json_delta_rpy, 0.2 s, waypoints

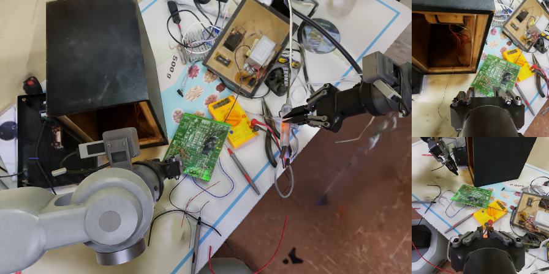R 495 -173 149, 12 61 -79, 99 -14 4, 9. L 422 82 123, 44 -12 -89, 8 -98 17, 41. Camera 252 8 754, 33 -1 -94, -4 -100 0

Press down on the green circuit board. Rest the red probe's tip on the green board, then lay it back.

{"right": {"position": {"x": 3.0, "y": 11.7, "z": -5.3}, "rotation": {"roll": -0.2, "pitch": 0.2, "yaw": 0.2}}, "left": {"position": {"x": 1.0, "y": -14.3, "z": -1.7}, "rotation": {"roll": 0.1, "pitch": -0.2, "yaw": -1.3}, "grip": 0.39}}
